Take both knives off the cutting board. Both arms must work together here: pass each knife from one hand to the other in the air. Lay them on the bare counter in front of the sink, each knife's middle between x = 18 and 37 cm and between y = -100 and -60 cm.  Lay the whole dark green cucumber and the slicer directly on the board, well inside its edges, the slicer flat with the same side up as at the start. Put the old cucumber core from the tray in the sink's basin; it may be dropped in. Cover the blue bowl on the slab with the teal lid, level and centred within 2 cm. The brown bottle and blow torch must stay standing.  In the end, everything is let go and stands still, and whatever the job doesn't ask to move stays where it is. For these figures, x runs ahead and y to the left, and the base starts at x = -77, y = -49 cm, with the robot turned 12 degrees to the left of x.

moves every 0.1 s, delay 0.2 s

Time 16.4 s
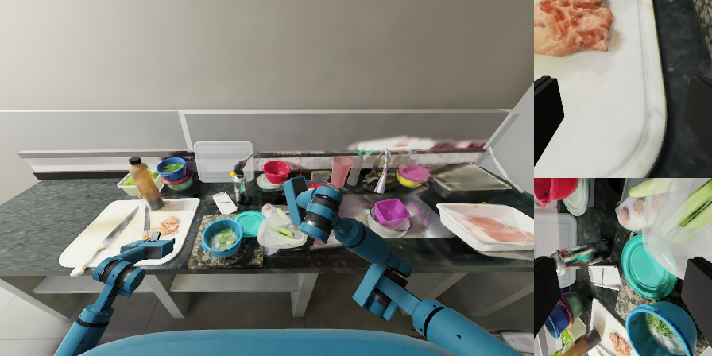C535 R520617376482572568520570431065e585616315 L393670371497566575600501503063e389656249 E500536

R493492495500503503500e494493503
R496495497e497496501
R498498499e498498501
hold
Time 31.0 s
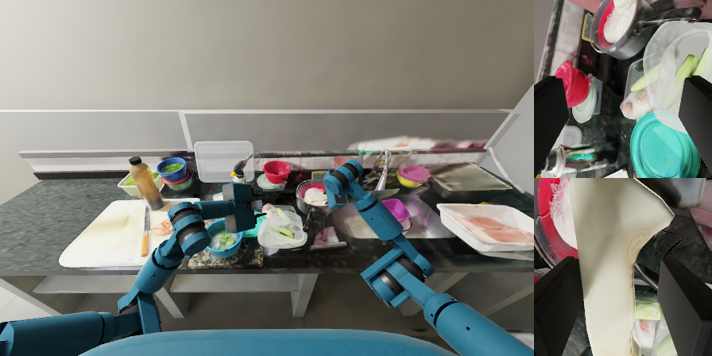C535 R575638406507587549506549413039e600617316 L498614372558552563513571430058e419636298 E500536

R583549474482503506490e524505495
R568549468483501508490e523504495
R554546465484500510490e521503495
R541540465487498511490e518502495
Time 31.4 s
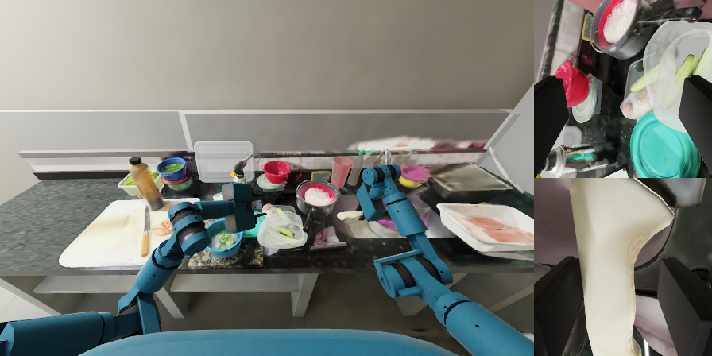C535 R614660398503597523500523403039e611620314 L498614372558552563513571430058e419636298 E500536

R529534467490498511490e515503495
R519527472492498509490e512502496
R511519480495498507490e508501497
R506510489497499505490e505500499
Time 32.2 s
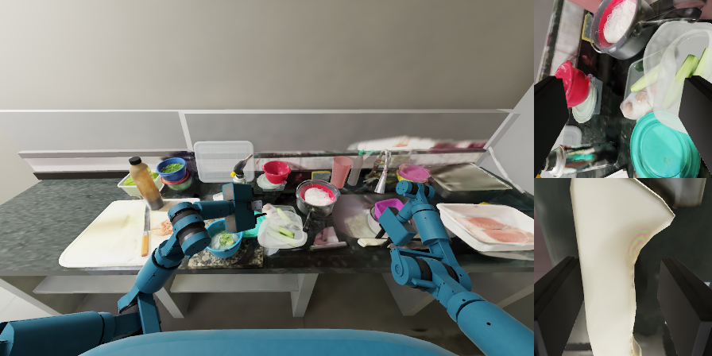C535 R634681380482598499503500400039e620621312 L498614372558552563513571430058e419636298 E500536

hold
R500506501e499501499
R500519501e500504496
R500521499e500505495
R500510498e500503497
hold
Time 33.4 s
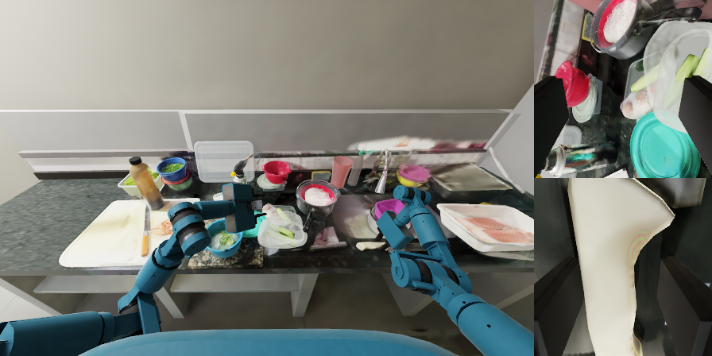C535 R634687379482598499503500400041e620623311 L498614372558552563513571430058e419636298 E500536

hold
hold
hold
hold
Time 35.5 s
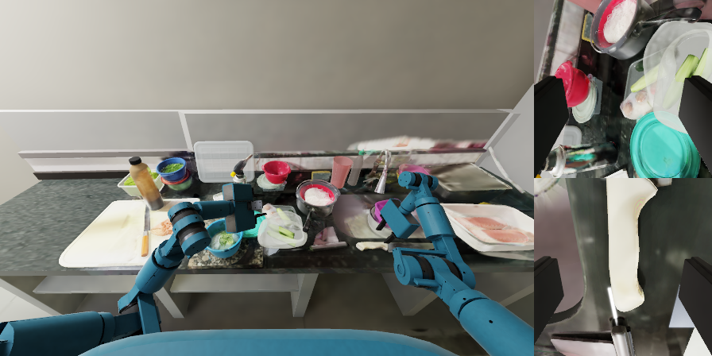C535 R632669382487599502501503400062e621619313 L499614372558552563513571430058e419636298 E500536

R433455529515499489500e467500505
R415450526518498491500e463498505
R400447517520497493500e461498503
R388447504521495496500e459497502
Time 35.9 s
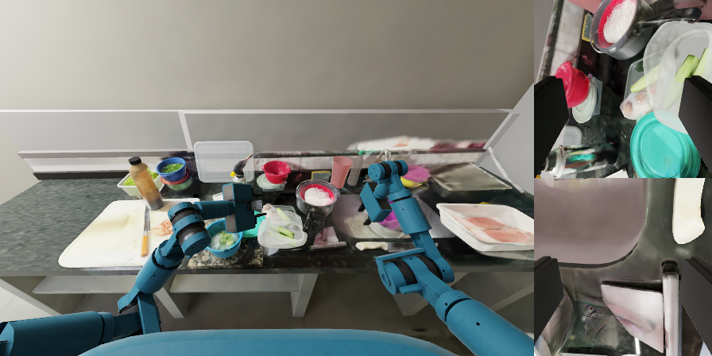C535 R606651395504597523501523403062e609618315 L498614372558552563513571430058e419636298 E500536

R382448491521492500500e459497500
R384452477520490504500e460497498
R392458465517490506500e463497496
R405466459514490507500e466496496
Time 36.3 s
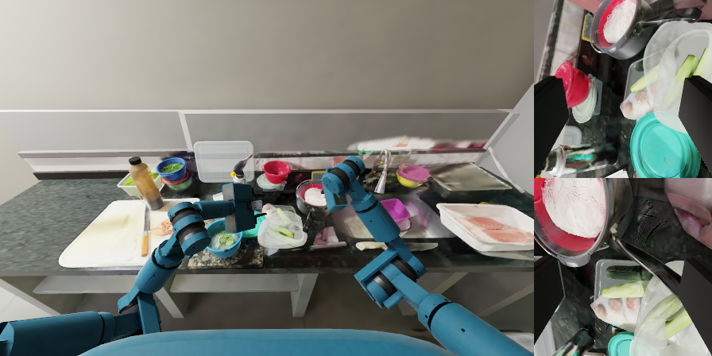C535 R558628394503585553508552415062e591617316 L498614372558552563513571430058e419636298 E500536

R422473460511491507500e473497495
R444481466507493506500e479497496
R469489479504495503500e489498498
R489496492e496499499
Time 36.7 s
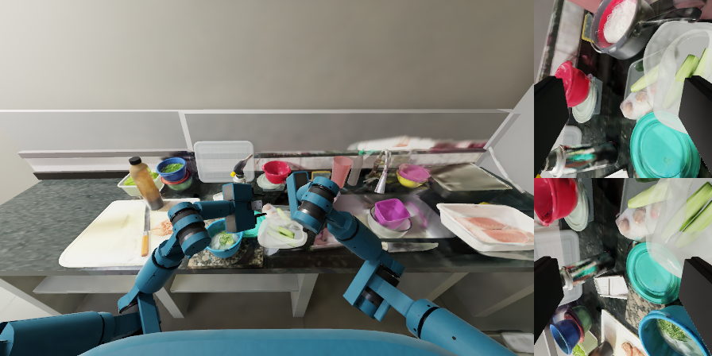C535 R520614376486573567512569428062e579616314 L498614372558552563513571430058e419636298 E500536

R498499499
hold
hold
hold
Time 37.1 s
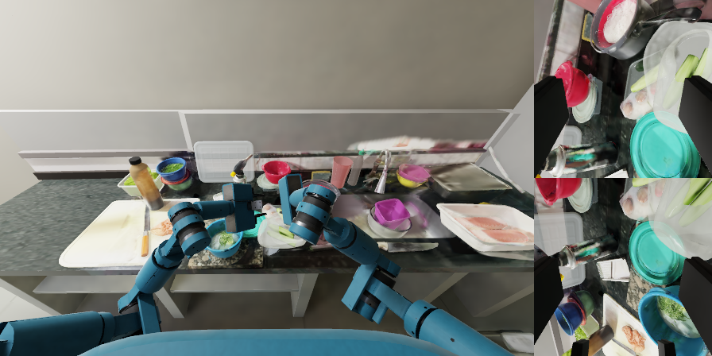C535 R515612373483571569513571430062e576615313 L498614372558552563513571430058e419636298 E500536

L495502503499498499500e499500499
L480508513495492497500e495502497
L460516524490484495500e491504496
L440523532487476492500e487507493
L422530535485470490500e483509489
L407537532483465488500e481510487
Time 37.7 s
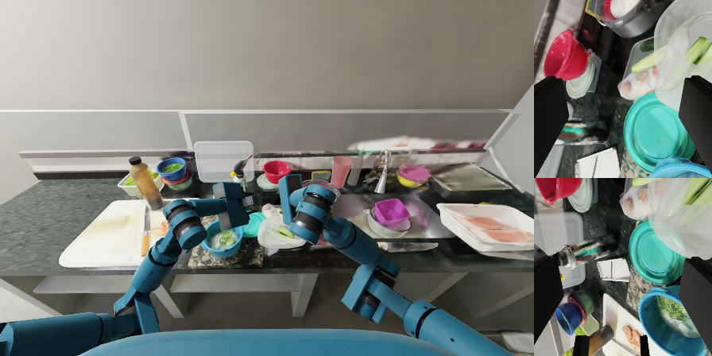C535 R515612373483571569513571430062e576615313 L486619379549555568531561428058e416638296 E500536

L395541526483460486500e479511485
L386544517485458486500e478511483
L381544505486457486500e479510482
L382543492487456486500e480509482
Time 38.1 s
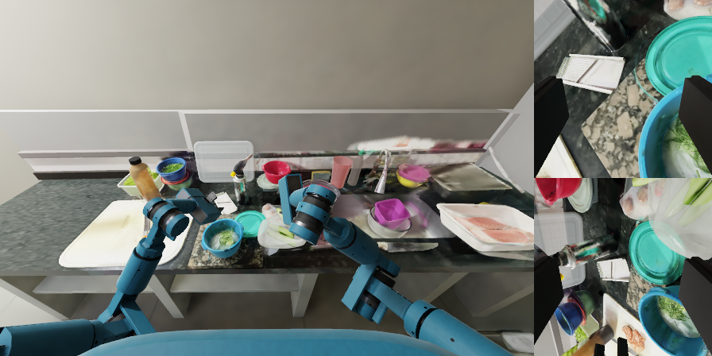C535 R515612373483571569513571430062e576615313 L443636392521565573579533448058e408642291 E500536

L388539482490458488500e481508483
L398534475493461489500e483507483
L412528471494465491500e485505485
L429522471496471493500e488504488
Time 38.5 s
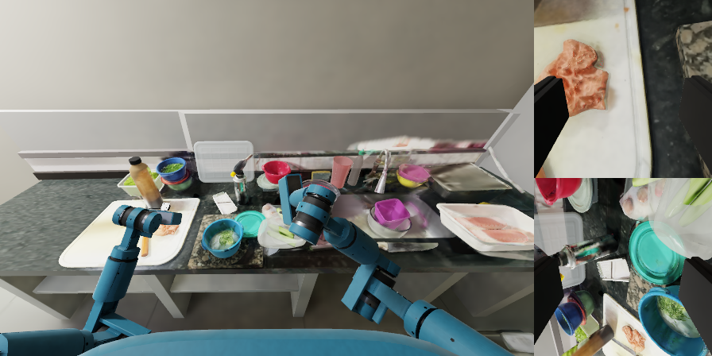C535 R515612373483571569513571430062e576615313 L393654387490576564600508505058e399646283 E500536

L449515477498479495500e491503490
L471509485498488498500e495501495
L490502494499496500500e499500498
hold
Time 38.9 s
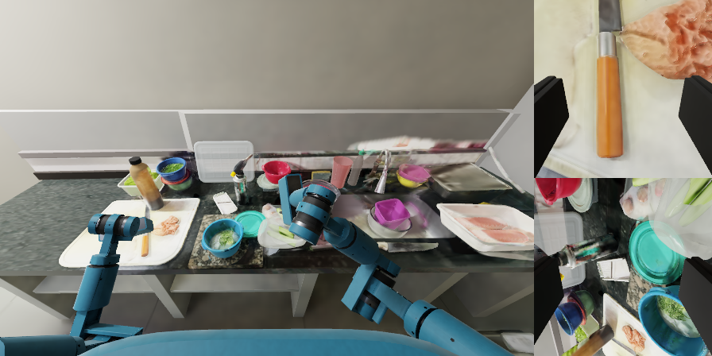C535 R515612373483571569513571430062e576615313 L365663376475581552590500543058e395648278 E500536

hold
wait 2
L500506501e504501497
L498522503501500499500e511505491
L498538502e519508484
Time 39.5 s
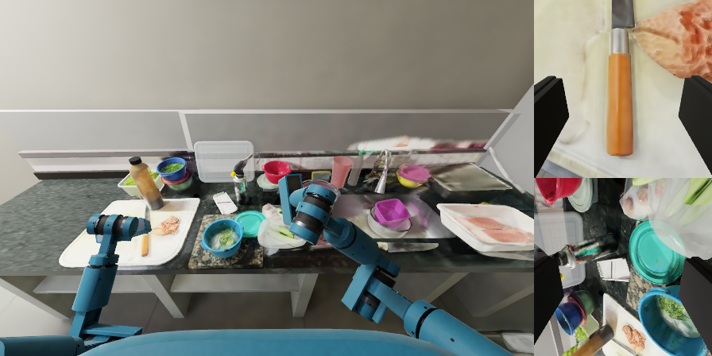C535 R515612373483571569513571430062e576615313 L364664375474582551589500545058e395648277 E500536

L498548498e523508482
L499547495e521506483
L500531495e514504489
L501512497e505501497
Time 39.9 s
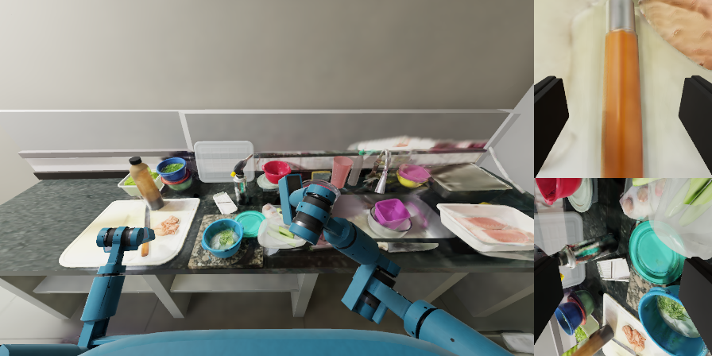C535 R515612373483571569513571430062e576615313 L362680376475581553589499545058e402651272 E500536

L501502499
hold
hold
hold
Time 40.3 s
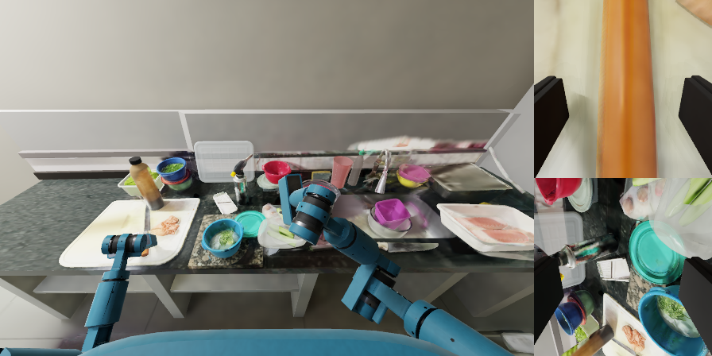C535 R515612373483571569513571430062e576615313 L363685374475582552589499545058e405652269 E500536

L500499500499500501460
L500500500499500501460
L500500501500500500460
L500499500500500500471
L500499500500500500473
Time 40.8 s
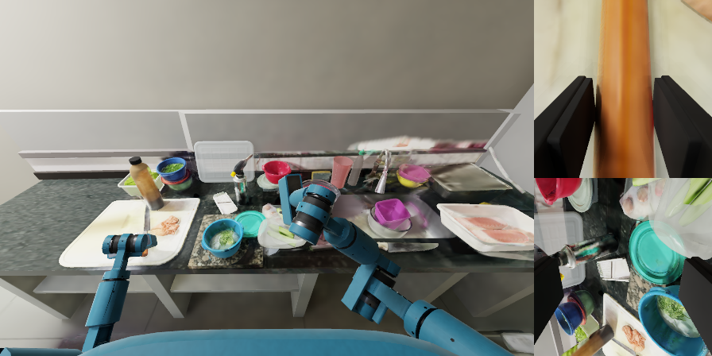C535 R515612373483571569513571430062e576615313 L362686374474582551589500545028e405652269 E500536

L499500500500500500473
L499500500500500500473
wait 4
L497497500501499501490e500500499
L490488501503496505490e497502495
L483477502507494510490e492504489
L480466502511494513490e488506483
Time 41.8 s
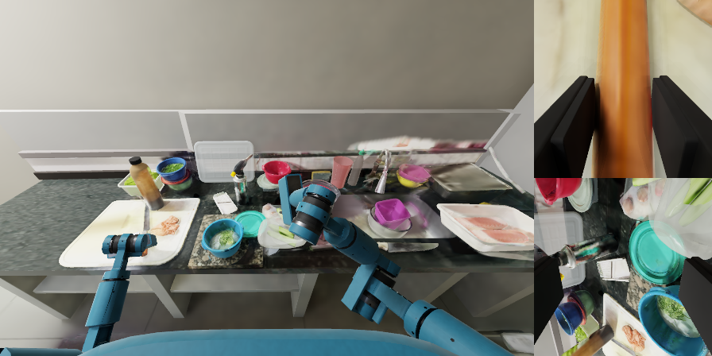C535 R515612373483571569513571430062e576615313 L361684374472581552588501547027e405652268 E500536

L483457502515493514490e486506480
L490449503518495514490e485506478
L500445501519498513490e485506477
L509445500520499512490e485505477
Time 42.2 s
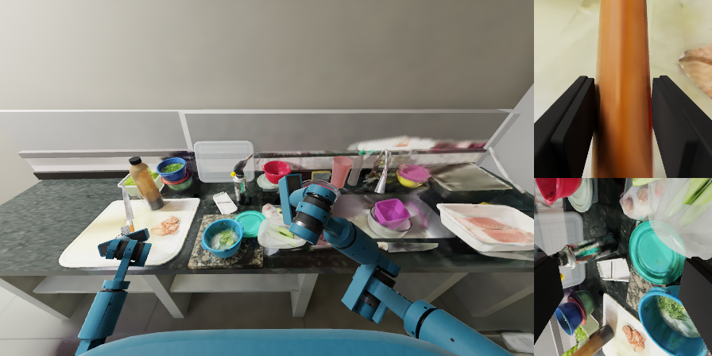C535 R515612373483571569513571430062e576615313 L353667376451561562582507557027e400654262 E500536

L517450499519501509490e486504479
L520458497516503506490e488502481
L519468496513504504490e491502485
L512481497508503502490e495501490
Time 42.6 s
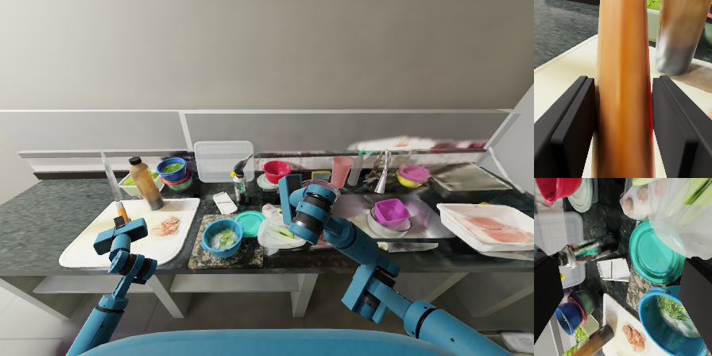C535 R515612373483571569513571430062e576615313 L358644376443532576580502560027e394656253 E500536

L504495498e498500497
hold
hold
hold
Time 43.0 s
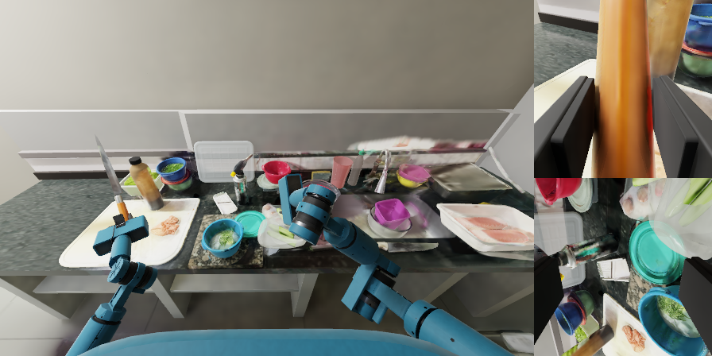C535 R515612373483571569513571430062e576615313 L362637375445523580582499557027e392657249 E500536

hold
L503500502499500501490e501499503
L510500507498502501490e502499506
L520501513496506501490e503499510
L529502518495509501490e504498514
L539502522494512502490e505497518
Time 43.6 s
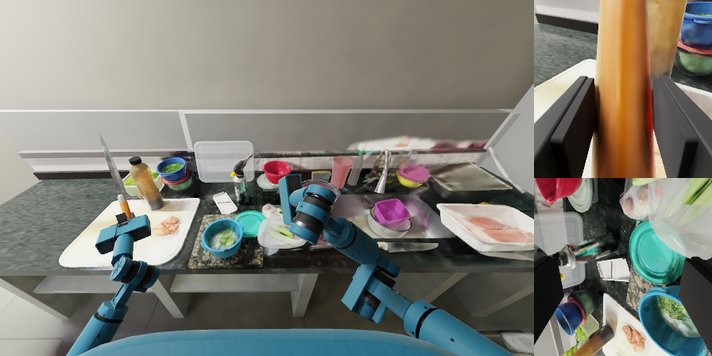C535 R515612373483571569513571430062e576615313 L365637377446524581584501555027e393657251 E500536

L549501525492515503490e506496522
L557499526492517504490e507495526
L565496526493520506490e508493527
L573493525493523507490e509492529
